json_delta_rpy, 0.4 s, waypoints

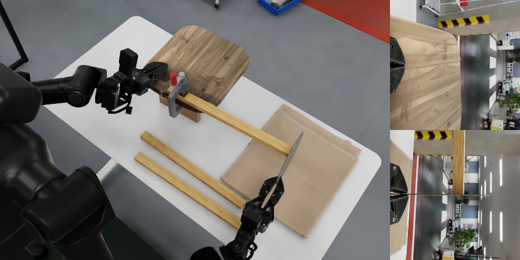R 511 -447 136, 99 12 2, 12 -99 2, 2. L 590 76 210, 94 0 -33, 0 -100 1, 0. Camera -68 -611 1270, 41 35 -84, 64 -77 -1

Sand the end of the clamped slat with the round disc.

{"right": {"position": {"x": -2.1, "y": 1.2, "z": 46.6}, "rotation": {"roll": -0.3, "pitch": -0.5, "yaw": 0.1}, "grip": 0.00}, "left": {"position": {"x": -1.2, "y": 0.2, "z": -2.9}, "rotation": {"roll": 0.1, "pitch": 0.5, "yaw": -0.2}}}
